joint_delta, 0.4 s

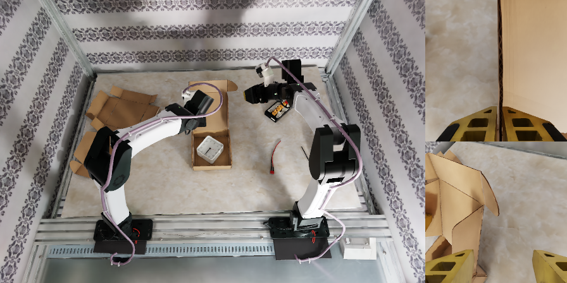R joints 4 102 80 -24 -40 -9, 451 -154 197, 47 69 -55, 62 -70 -35, 45. L joints -38 108 81 -33 -27 -36, 397 65 126, 64 6 -77, 6 -100 -3, 1. Camera -169 -28 936, 49 2 -87, -1 -100 -2

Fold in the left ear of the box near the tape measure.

R494501511481473482501 L500500500500500500499
